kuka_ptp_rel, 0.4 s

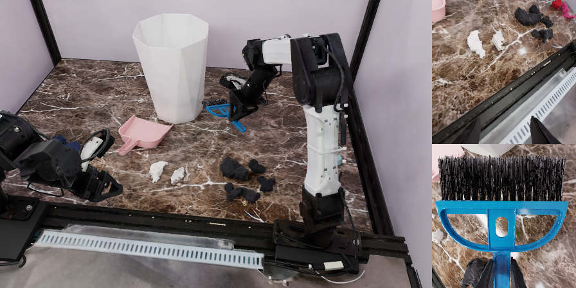R joints 27 112 85 -53 -23 -17, 342 -175 88, -2 43 -90, 67 -66 -33, 17. L joints -103 74 42 -25 -32 -67, 18 84 120, 40 -57 -72, -53 -79 33, 52. Camera -486 -221 767, 72 9 -69, 12 -99 0

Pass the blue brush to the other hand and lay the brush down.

R: PTP_REL {A1 -1.29, A2 -4.00, A3 -6.12, A4 8.36, A5 -13.58, A6 10.98}
R: GRIP(0.0)
L: PTP_REL {A1 5.35, A2 -0.69, A3 -5.10, A4 15.42, A5 -0.13, A6 0.66}
L: GRIP(52.4)
